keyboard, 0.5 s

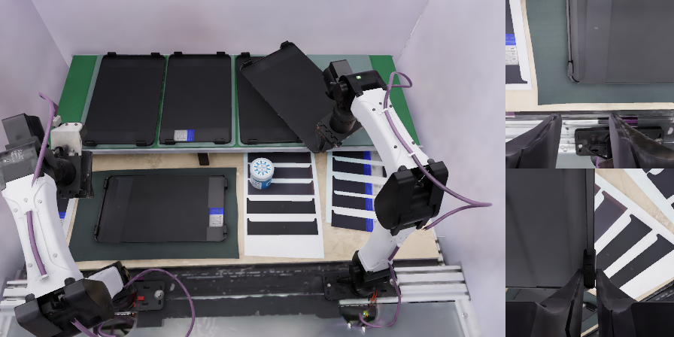R 215 778 516, 9 98 17, 59 8 -81, 10. L -370 739 355, -2 91 42, 100 1 3, 41. Camera 963, 3 87 50, 100 -3 0

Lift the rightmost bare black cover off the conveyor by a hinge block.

R> a34 s75 q31 x10 L> d6 s2 q1 x1
